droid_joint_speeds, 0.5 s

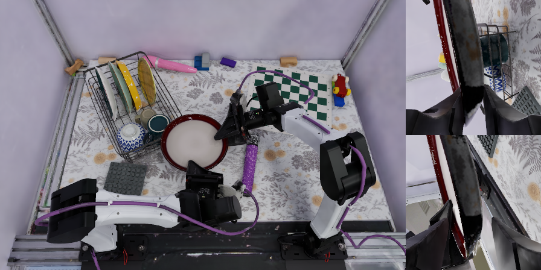R joints 20 104 71 -22 -66 37, 292 -20 175, -9 94 -34, 5 -33 -94, 51. L joints -82 85 53 -31 -66 28, 198 61 172, 93 -6 -36, -36 0 -93, 18. Camera -161 46 979, 50 -1 -87, -1 -100 1

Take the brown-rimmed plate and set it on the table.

[0.00, -0.01, -0.01, 0.00, 0.01, 0.00, 0.87, 0.00, 0.00, 0.00, 0.00, 0.00, 0.00, 1.00]
